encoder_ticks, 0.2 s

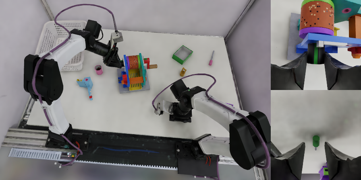R joints 29 76 37 -51 0 -61, 163 -251 22, 0 1 -100, 100 -2 0, 41. L joints -13 110 89 -47 54 41, 375 91 153, 6 -85 -53, -92 -25 29, 32. Camera -122 -14 829, 46 2 -89, 7 -100 1
2372,2916,2470,1473,2043,1357,41,1896,3299,3064,1516,2658,2515,32

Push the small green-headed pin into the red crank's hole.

2375,2927,2467,1487,2041,1371,40,1896,3292,3053,1534,2673,2515,0
